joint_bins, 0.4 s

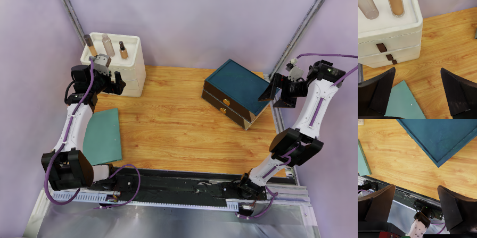R joints -27 99 116 -92 -38 -19, 313 -359 302, 45 45 -77, 6 -88 -48, 85. L joints 10 71 62 -13 26 9, 392 307 280, 89 -28 -35, -30 -96 2, 85. Camera -182 6 949, 51 1 -86, 5 -100 3

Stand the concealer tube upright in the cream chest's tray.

128 128 128 128 128 128 254 128 128 127 128 128 128 254
